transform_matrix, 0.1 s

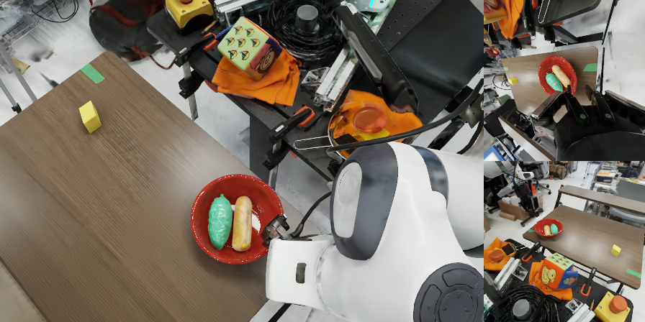R 501 299 51, -1 -47 -88, 1 88 -47, 40. Camera 639 383 686, -29 -33 -90, -73 68 -2
matrix: -1.000 0.008 -0.006 0.501 0.010 0.884 -0.467 0.299 0.001 -0.467 -0.884 0.051; gripper: 0.040

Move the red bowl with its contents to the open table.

matrix: -1.000 0.006 -0.006 0.502 0.008 0.883 -0.468 0.296 0.002 -0.468 -0.884 0.050; gripper: 0.039
